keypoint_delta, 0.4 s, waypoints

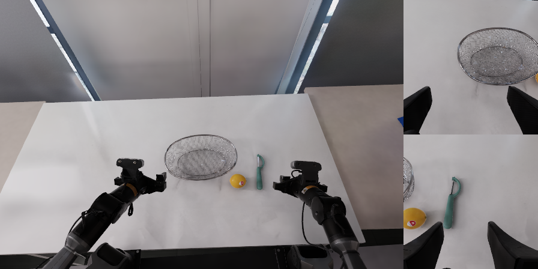R 286 749 320, -6 74 67, 100 10 -2, 53. L -189 709 325, 22 68 70, 98 -14 -17, 93. Camera 923, -2 83 56, 100 2 0

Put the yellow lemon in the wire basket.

R504508577506540444497538437 L662517565482543459488540441
